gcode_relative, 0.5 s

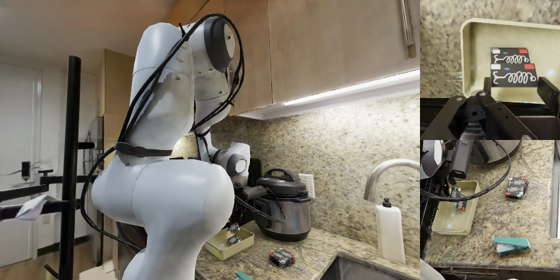R 410 258 89, -1 16 -99, -100 -7 0, 55. Camera -100 -287 404, 59 80 6, 81 -59 -4

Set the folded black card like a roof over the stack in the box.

G91 G1 X2.7 Y1.8 Z-7.4 A0.1 B0.0 C0.2 S52.1
